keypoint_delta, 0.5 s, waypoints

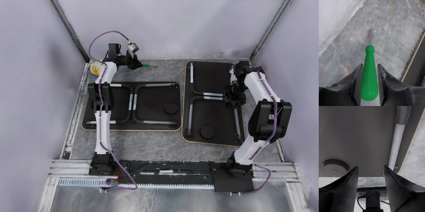R 355 829 443, 0 100 7, 100 1 -9, 40. L -152 847 767, 80 40 44, 51 -6 -86, 22. Camera 944, -3 88 47, 100 3 0

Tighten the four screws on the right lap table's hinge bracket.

R500500500496500500504500500 L500515512500475520523471483
